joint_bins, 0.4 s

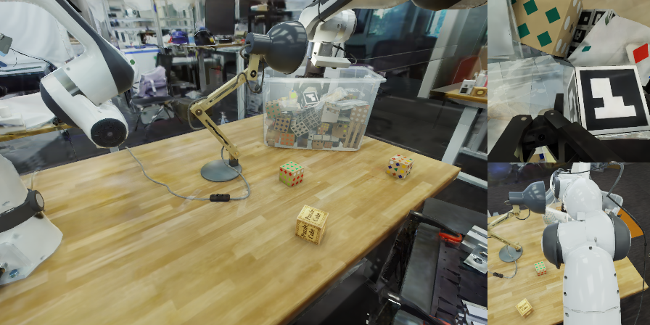R joints -33 53 -5 -60 12 112 -3, 646 -424 179, 6 11 -99, 62 77 12, 76. Camera 241 478 452, 56 -66 -50, -77 -63 -2

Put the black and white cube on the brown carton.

127 127 128 127 128 129 129 57
